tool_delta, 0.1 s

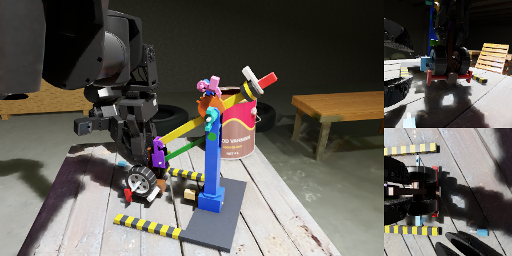R -108 361 605, 7 100 -1, 32 -2 95, 23. L -134 400 722, 64 17 -75, -19 98 6, 43. Camera 467, 0 41 91, 100 0 0

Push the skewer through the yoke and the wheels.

R499501498500500500501 L500500500500500500501
